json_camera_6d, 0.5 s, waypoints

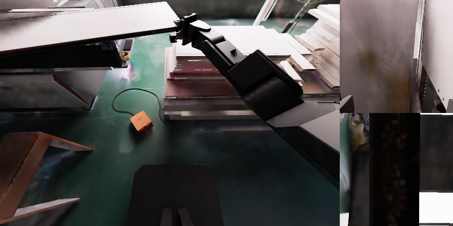R 29 -411 500, -62 -67 42, -2 -51 -86, 18. L -639 -167 260, -7 -86 51, 0 51 86, 68. Base. Camera 589, -1 -51 -86
{"right": {"position": [0.029, -0.411, 0.500], "rotation": [-0.784, 0.541, -0.303, -0.023, -0.514, -0.857], "gripper": 0.018}, "left": {"position": [-0.639, -0.167, 0.260], "rotation": [0.997, -0.067, 0.035, 0.004, 0.506, 0.862], "gripper": 0.068}, "base": [0.000, 0.000, 0.000]}

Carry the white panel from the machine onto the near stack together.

{"right": {"position": [0.092, -0.391, 0.488], "rotation": [-0.818, 0.502, -0.282, -0.016, -0.509, -0.860], "gripper": 0.000}, "left": {"position": [-0.639, -0.167, 0.260], "rotation": [0.997, -0.067, 0.035, 0.004, 0.506, 0.862], "gripper": 0.070}, "base": [0.000, 0.000, -0.001]}
